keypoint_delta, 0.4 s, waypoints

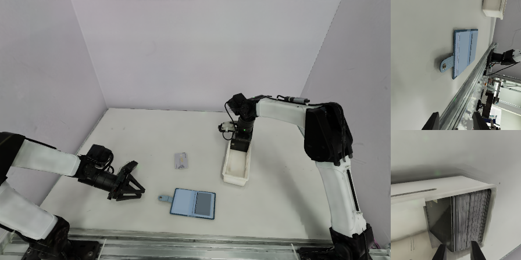R 225 582 643, 14 91 38, 24 -41 88, 22. L -185 599 366, 88 47 -7, 47 -88 -3, 33. Camera 664, 1 65 76, 100 -2 0

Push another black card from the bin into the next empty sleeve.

R498512503496501504499495511 L500500500502496500498504500
